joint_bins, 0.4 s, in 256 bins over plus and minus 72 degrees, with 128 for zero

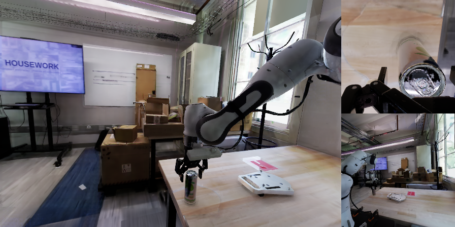R joints -10 40 35 -107 -34 136 42, 581 246 104, 0 -1 -100, -1 100 -1, 87. Camera 68 525 488, 94 -31 -15, -31 -95 4

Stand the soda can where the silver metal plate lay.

125 120 133 127 134 122 124 255
